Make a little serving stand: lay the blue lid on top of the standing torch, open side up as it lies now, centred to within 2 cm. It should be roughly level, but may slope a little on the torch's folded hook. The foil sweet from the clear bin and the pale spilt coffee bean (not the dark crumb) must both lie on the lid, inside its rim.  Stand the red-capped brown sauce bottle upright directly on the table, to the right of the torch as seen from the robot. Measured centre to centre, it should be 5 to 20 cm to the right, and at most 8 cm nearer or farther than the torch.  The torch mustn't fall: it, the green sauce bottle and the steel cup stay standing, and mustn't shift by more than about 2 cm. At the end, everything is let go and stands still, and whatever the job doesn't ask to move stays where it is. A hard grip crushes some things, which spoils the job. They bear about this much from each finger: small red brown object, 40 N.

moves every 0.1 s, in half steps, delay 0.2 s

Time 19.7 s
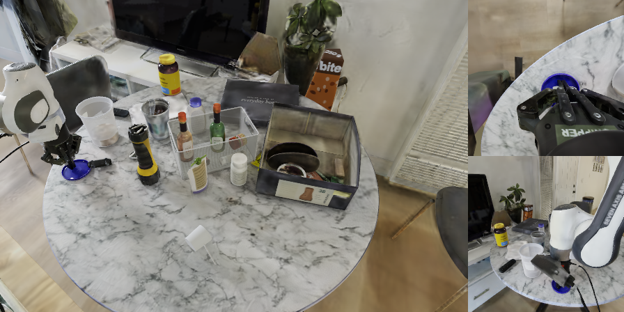C544 R367681423500600500547500588006e369522358

R501498497500500500515
R499498498500500500515
R499498498500500500514
R500498500500500500505
hold
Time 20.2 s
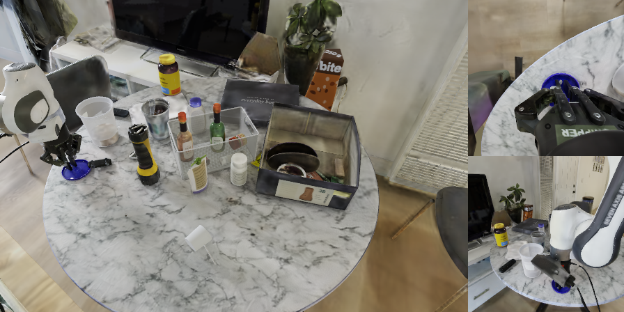C544 R367681423500600500547500588018e369522358

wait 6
R499484498
R499468498
R498464473498500501505
R494468451498500501505
R493476436496502500505
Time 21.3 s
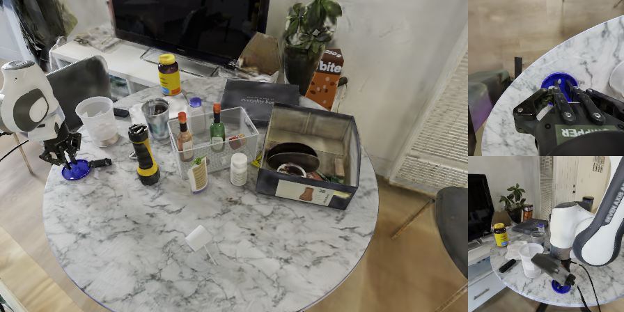C544 R368679424500600501547499588021e369521357

R496484450
R496498461
R497508474
R498516477
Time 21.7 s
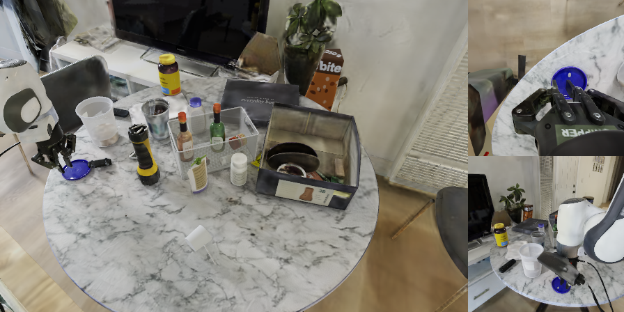C544 R367676416500600499547501588026e369517353

R497518482
R495514491
R493516498
R491520504
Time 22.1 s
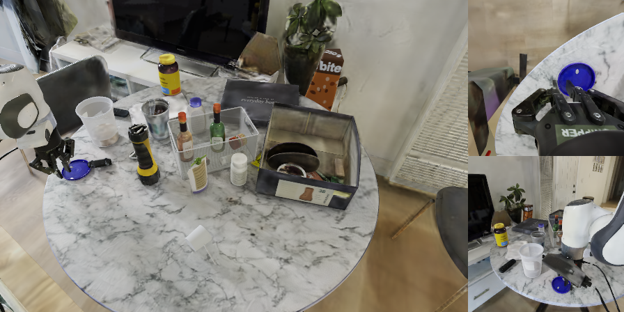C544 R367677412501600499547501588026e369516352

R491526505
R491532505
R491530505
R490526508
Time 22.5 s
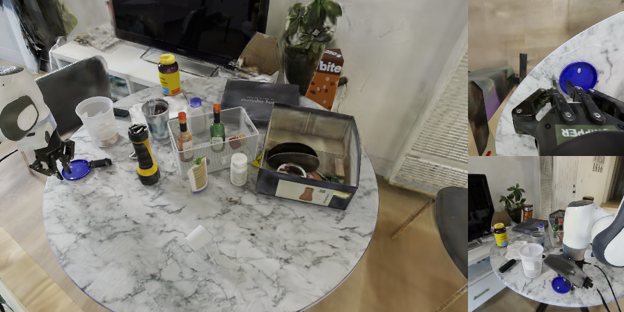C544 R368678411501600499547501588026e369516353

R491520510
R490516512
R490516512
R490516512
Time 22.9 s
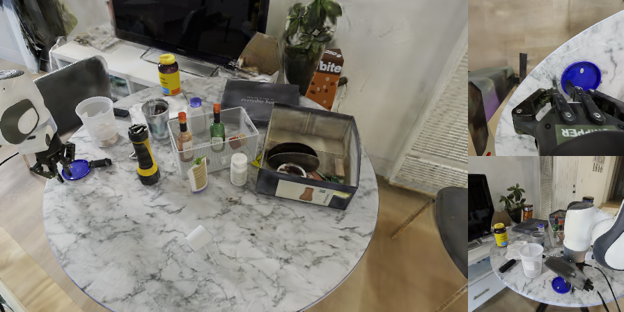C544 R368679411501600499547501588026e368518354

R492514512
R495512510
R499508509
R500504506
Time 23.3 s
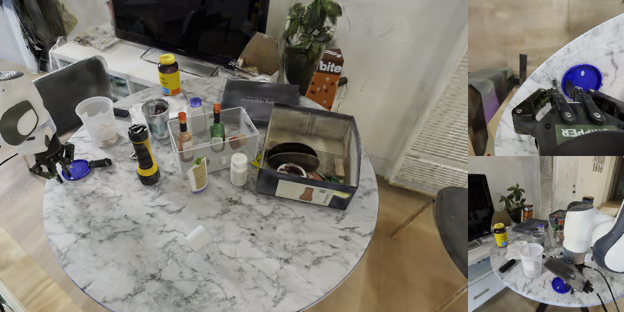C544 R366681411501600499547500588026e368518354

hold
hold
hold
hold
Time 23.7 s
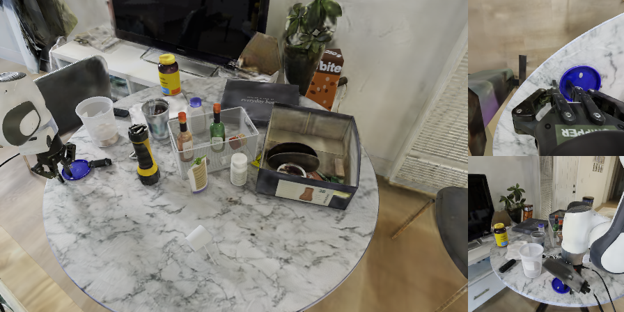C544 R366682412500600500548500588026e368520355

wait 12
R501498497500498500474
R501498497500498500474
R501498497500498500477
R501498497500498500486
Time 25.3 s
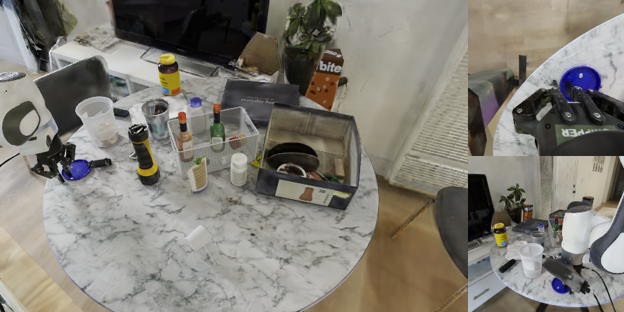C544 R366682412500600500548500588019e368520355

R501498497500498500495
hold
hold
hold
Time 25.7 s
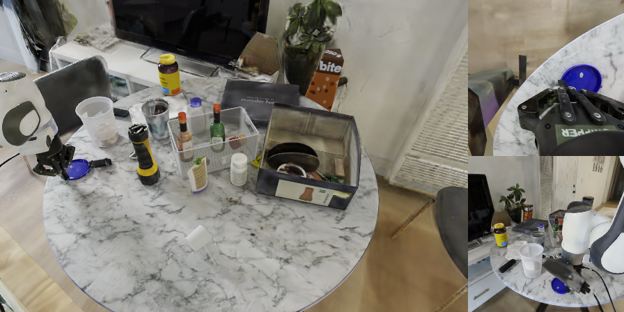C544 R366682412500600500548500588003e368520355

hold
hold
hold
hold
R494498500
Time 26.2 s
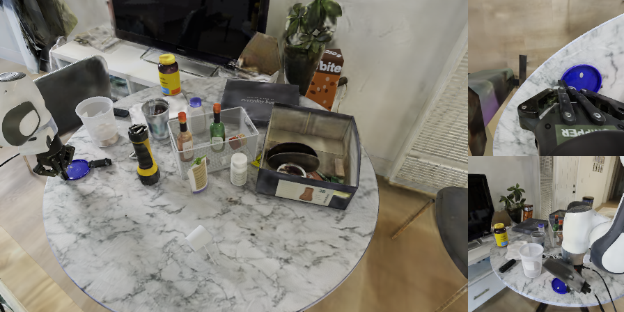C544 R366682412500600499548501588003e368519355

R489498498
R477490496
R467484493
R472438493
R481396494502506499498
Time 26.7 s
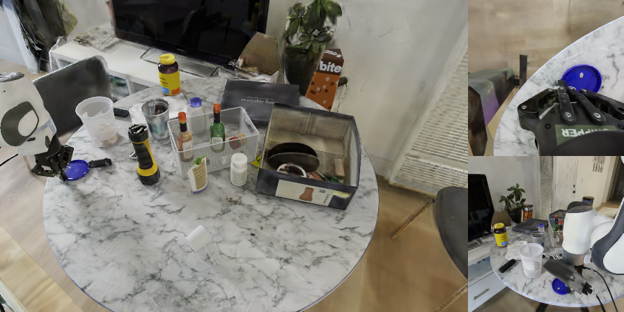C544 R365681411500600499547501588003e368518354

R505360496500510500498
R524338495500514500498
R538332492498516501498
R543332490498516501498
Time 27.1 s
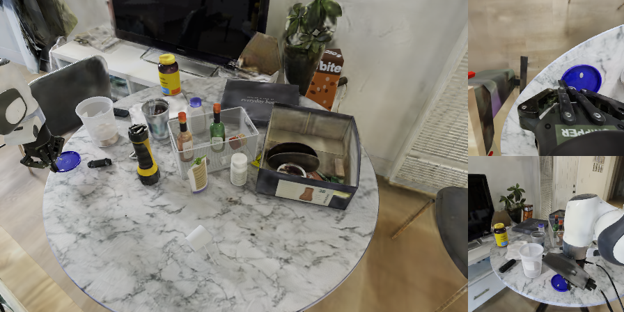C544 R362670412500600501547499588003e368511346

R543338488498516501498
R543342488498516501498
R555352488498518501498
R571362490500518500498
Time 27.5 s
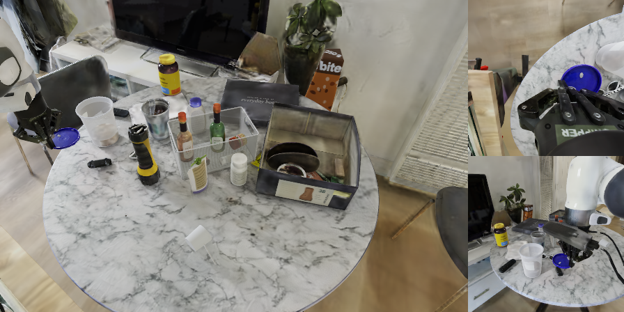C544 R369646412500600500552500586003e376499329

R584394490500518500498
R593422491500518500498
R593444491499516498498
R566466494499512498498
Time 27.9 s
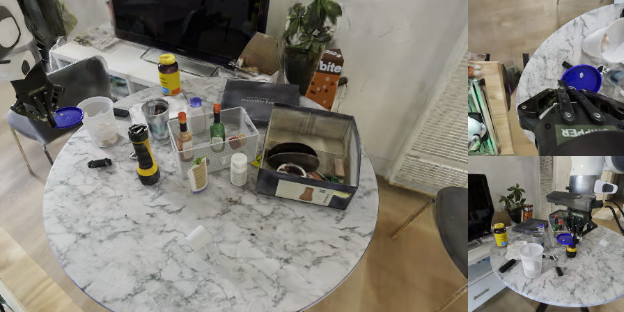C544 R379627411499600500557500582003e384494315

R567478496499510498498
R576486497499508498498
R591490498497508499498
R575490500498506501498
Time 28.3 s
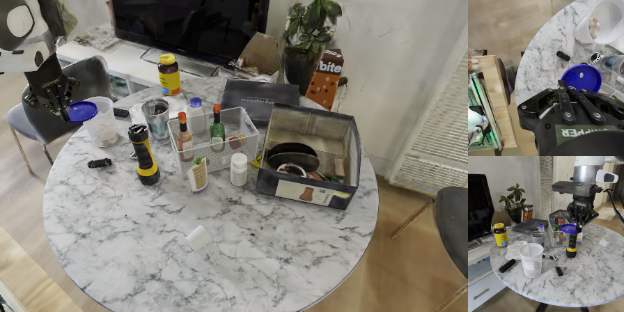C544 R390622410500600500562500578003e388493309

R579490500500506500498
R582488503500508500498
R593488504500508500498
R575488506500506500498
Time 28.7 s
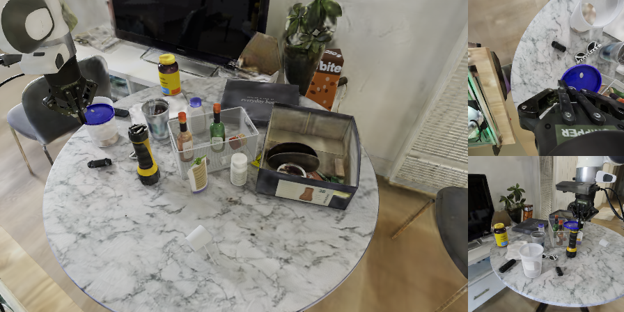C544 R402622408500600500564500576003e390493308

R578490509500506500498
R580494513500508500498
R584496513500508500498
R578498516499508498498
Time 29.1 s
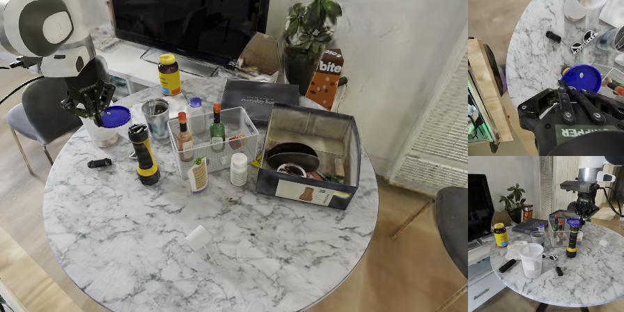C544 R413622406500600500566500575003e391493308

R556514519500506500498
R536526523
R522534526
R519534529
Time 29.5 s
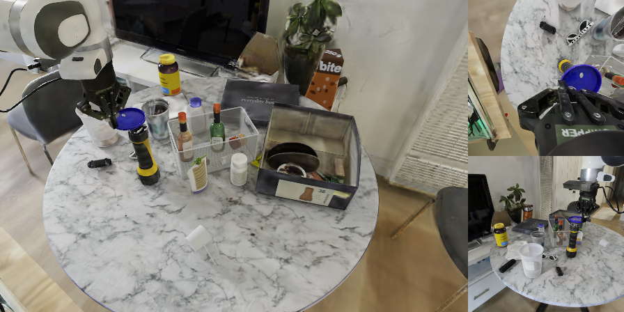C544 R422622405500600500568500573003e392493309

R519530529
R519520529
R519516527
R517516528
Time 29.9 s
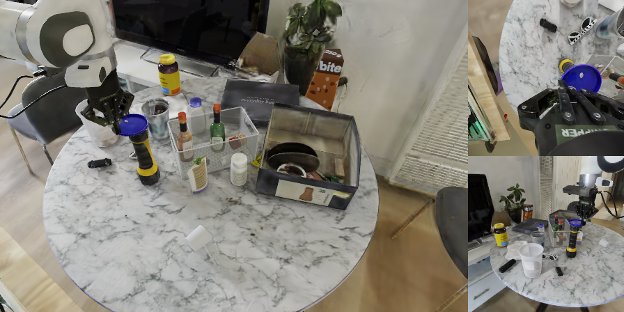C544 R422627405499600499568501573003e391494313

R517518528
R516518526
R516514526
R516510526
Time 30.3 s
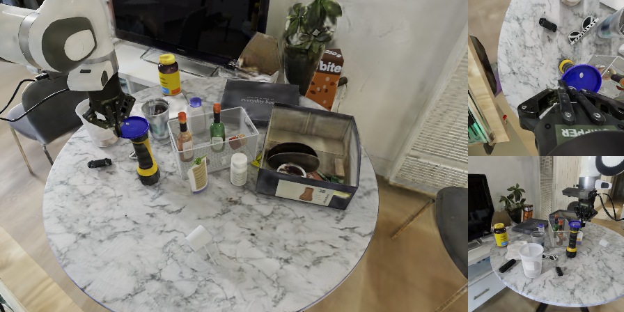C544 R422629405499600499568501573003e391494315

R515506524
R515502524
R515502524
R515502524
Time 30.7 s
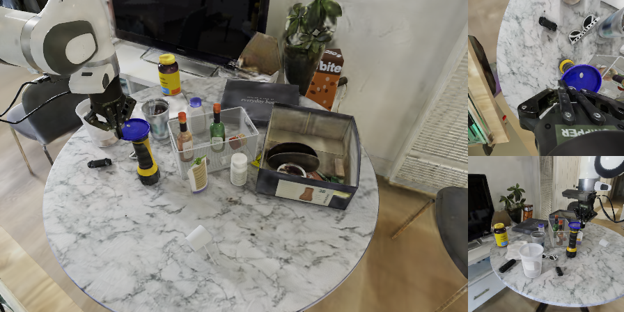C544 R423630405500600499568501573003e391494316

R515502522
R513502517
R509500512
R502500506
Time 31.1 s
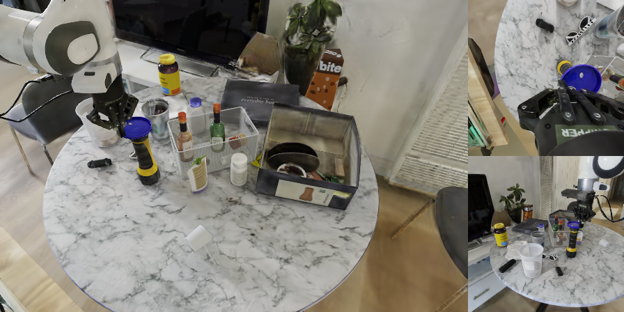C544 R424631407499600500569500572003e390495317

hold
hold
R497498497
R497498497
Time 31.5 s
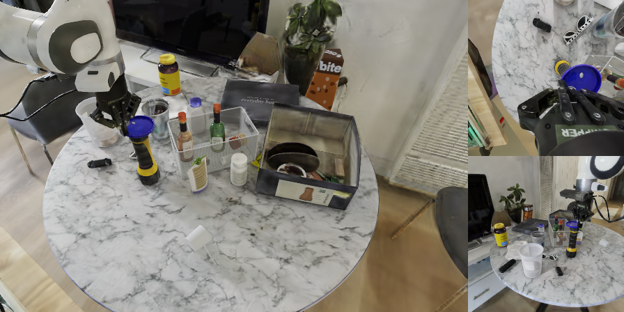C544 R425631408500600500569500572003e390495319

R497498497
R497498497
R497498497
R497498497
R497498497
R497498497
R497498497
R497498497
R497498497
R497498497
R497498497
R497498497498500501516
R497500497498500501516
R499500496498500501515
R499500496498502501505
hold
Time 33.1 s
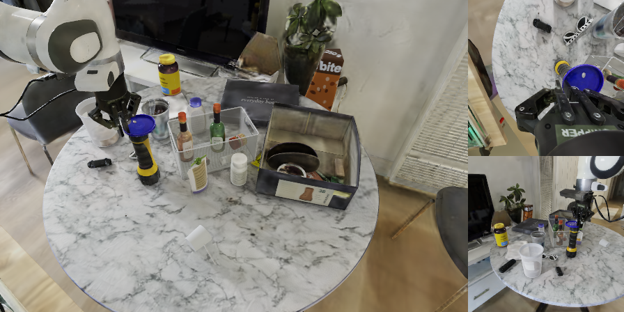C544 R425631408500600500569500572016e390495319

hold
hold
hold
hold
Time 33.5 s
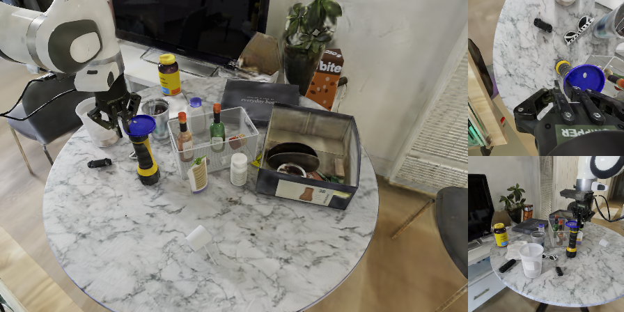C544 R424631408500600500569500572018e390495319

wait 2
R503476503
R504450505
R525438522499504498505
R548434542501508497505
R561446548500510496500
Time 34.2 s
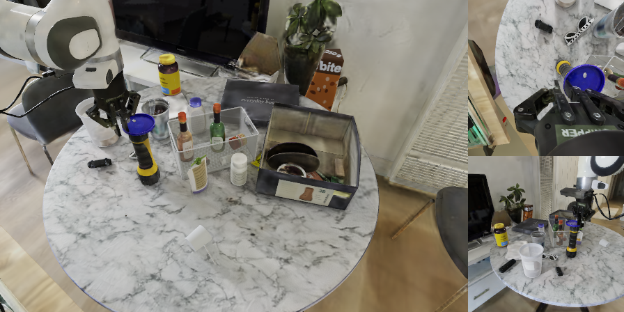C544 R424628408498600500570501571019e390495317

R574470556498520494511
R580492564496528495511
R575510564496528495508
R580522572494532496510
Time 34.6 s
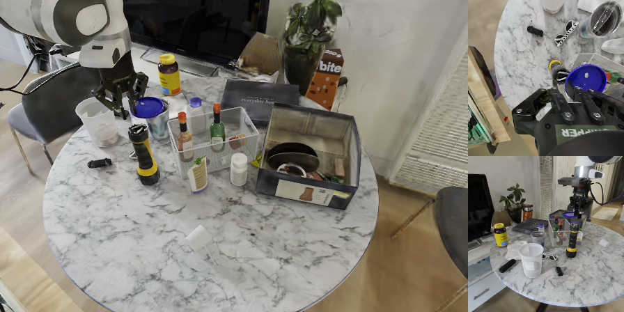C544 R430618413498600502575500566029e391495316

R582526576494534496510
R578526571494530496509
R581530574494530496510
R579532573494528496509
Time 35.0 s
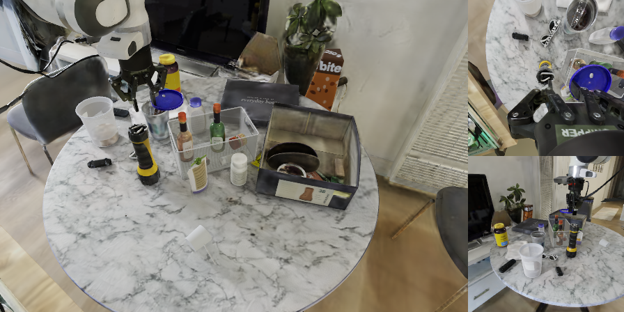C544 R439618421498600502585501553044e391498326

R576534572494528496507
R560532557494520496500
R548542548494512496500
R539546541495506498500
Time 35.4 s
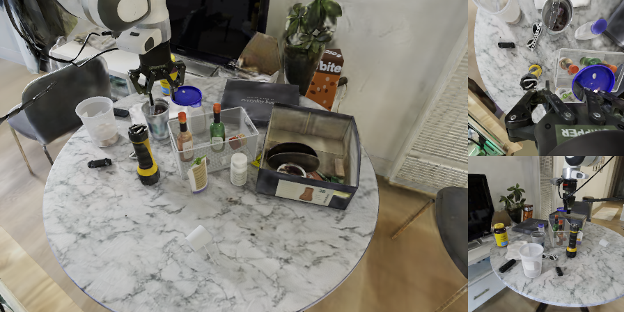C544 R449620429499600502592500540054e391503336

R535548536
R532546533
R528544530
R523540528
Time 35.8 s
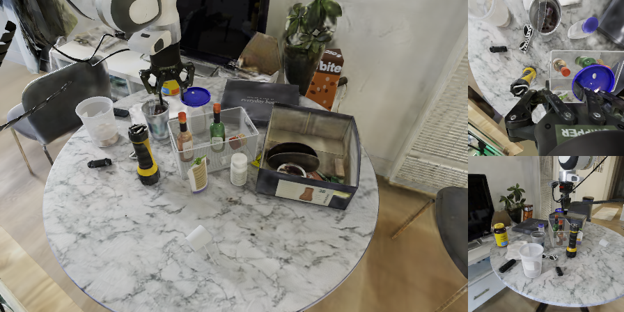C544 R453623433500600501593500536054e392507342

R521538526
R520536525498498501500
R519536523
R517536522
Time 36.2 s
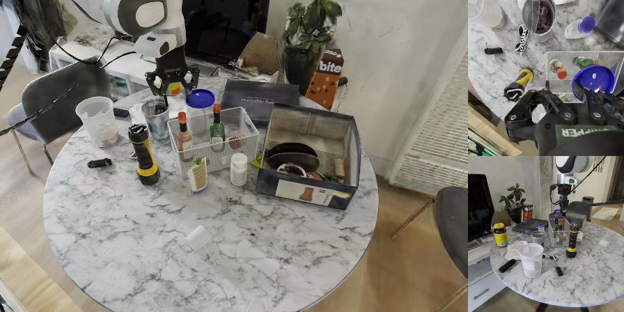C544 R456626436500600501594500534054e393510346

R513532519
R510528515
R507526514
R507524512
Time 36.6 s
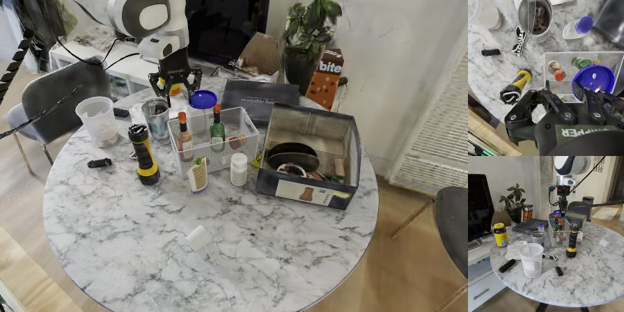C544 R457627437500600501594499534054e393512348

R508522510
R507516506
R504508505
hold
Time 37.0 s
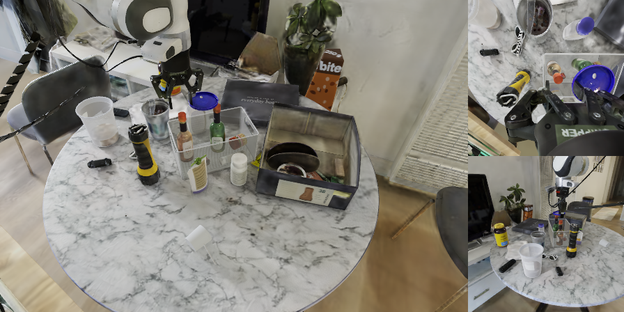C544 R458630438500600500594500535054e394513350

R498496501
R497494499
R497496497
R499498496
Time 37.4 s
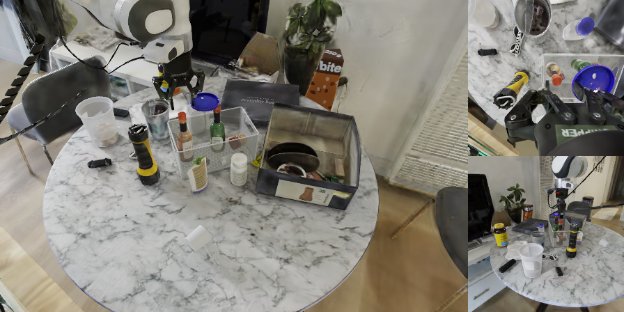C544 R459631439500600500593500536054e395515351

R498498494
R498498494
R498498494
R498498494
R498498494
R496498495
R496498495
R496498495
R497498497
R497498497
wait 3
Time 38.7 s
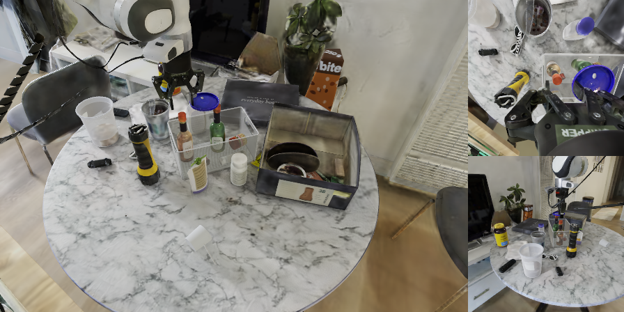C544 R458630439500600500593500536054e395514350

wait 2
R498518501
R497534497
R499550498
R503556503
R507556508
